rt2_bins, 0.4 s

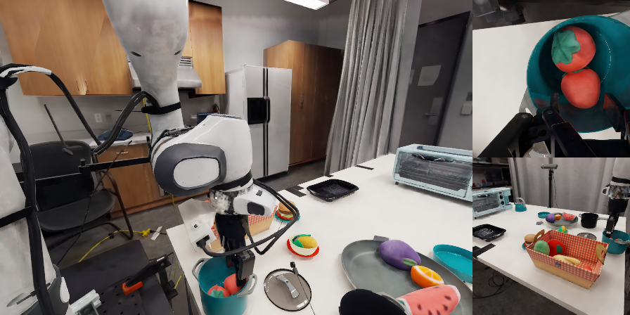R 329 -38 77, 0 -1 -100, 24 97 -1, 51. Camera 120 -323 440, 60 76 -26, 78 -63 -3

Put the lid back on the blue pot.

0 148 116 148 128 127 209 107
